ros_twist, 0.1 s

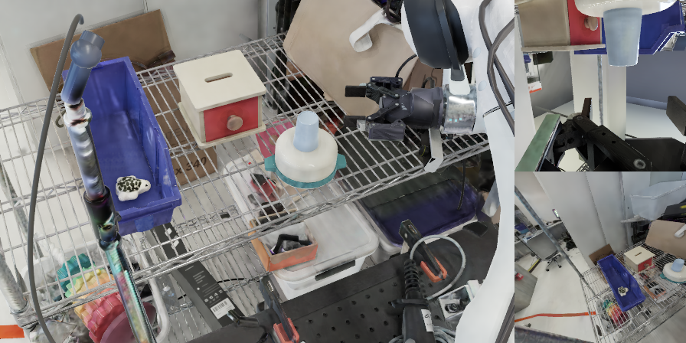R 595 -107 158, 50 87 -7, -87 50 1, 80. Camera -109 351 856, 64 -26 -73, -38 -93 0

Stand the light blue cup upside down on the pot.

finished: true
